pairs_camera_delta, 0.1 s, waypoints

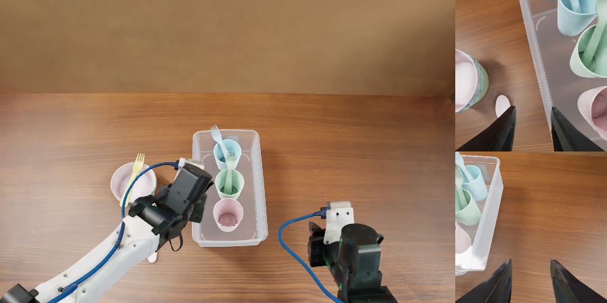R 204 163 763, -8 -37 93, 100 -6 6, 38. L -99 108 838, 1 -9 100, 98 21 1, 33. Camera 933, 2 -48 -88

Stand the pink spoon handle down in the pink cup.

R: position x=+0 y=-1 z=+0 rotation rx=-0.4 ry=+0.1 rz=+0.0 grip=+1 | L: position x=-70 y=+44 z=+15 rotation rx=-35.0 ry=-11.7 rz=+0.7 grip=+1
